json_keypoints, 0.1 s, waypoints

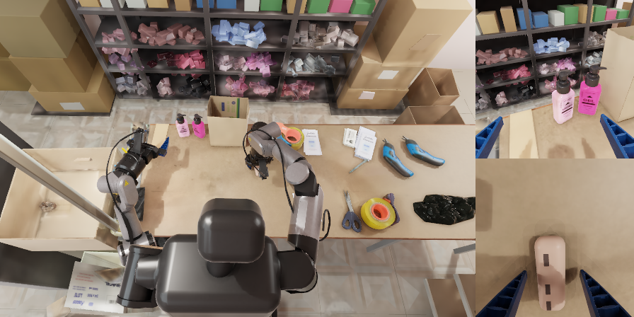R 505 -138 20, 0 0 -100, -20 98 0, 57. L 539 304 212, 93 -28 -24, -29 -96 -1, 101. Camera -91 -36 1176, 48 -1 -88, 2 -100 2
{"right": {"points": [504.4, -138.3, 140.5, 512.8, -175.9, 20.4, 497.2, -100.2, 20.5]}, "left": {"points": [427.5, 337.4, 240.2, 522.1, 246.4, 211.1, 556.7, 362.3, 212.6]}}

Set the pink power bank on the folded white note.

{"right": {"points": [504.2, -138.0, 140.5, 509.2, -158.4, 20.5, 500.8, -117.8, 20.4]}}
